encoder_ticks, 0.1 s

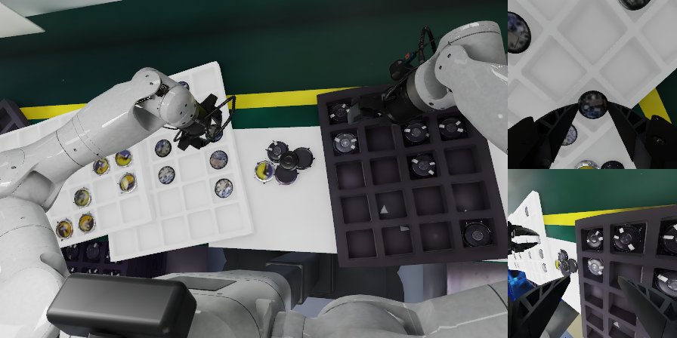R joints 12 -20 -36 -96 131 59 -2, 359 -227 113, -6 54 -84, 8 -83 -55, 75. L joints 25 -44 -4 -100 -165 -25 78, 376 157 33, -1 0 -100, 86 -51 -1, 58. Camera 143 -197 865, 15 27 -95, 4 -96 -27
2186,1821,1633,955,3534,2722,2022,75,2327,1545,2006,905,169,1768,2938,58

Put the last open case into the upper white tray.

2186,1821,1633,955,3534,2722,2022,76,2302,1555,1999,879,164,1787,2967,59
